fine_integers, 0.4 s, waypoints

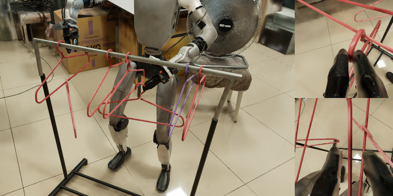R 317 -258 852, 59 46 -66, 18 -88 -44, 26. L 342 112 783, 61 -57 -55, -74 -65 -15, 7. Camera 1146 467 1317, -77 -33 -55, -42 91 5
31746,-25836,85164,-24862,-342,-8913,2631,34201,11174,78345,22836,-11513,13146,669

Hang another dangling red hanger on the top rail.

31766,-25830,85182,-24872,-340,-8896,2718,34381,11497,78628,22818,-11310,13261,0
